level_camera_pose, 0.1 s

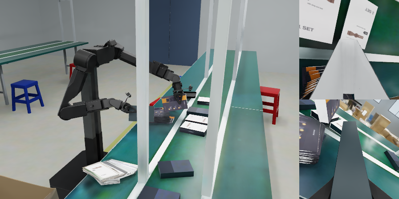R -97 698 1674, 93 31 -20, -4 -45 -89, 30. L 216 662 1753, 16 92 -36, -19 -33 -93, 35. Camera 832, 0 34 94, 100 0 0
R476675669593531480496455411030 L554665688516592464481467407035

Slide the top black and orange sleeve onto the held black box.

R476675668593531480496455411000 L551665679516590460481463409032
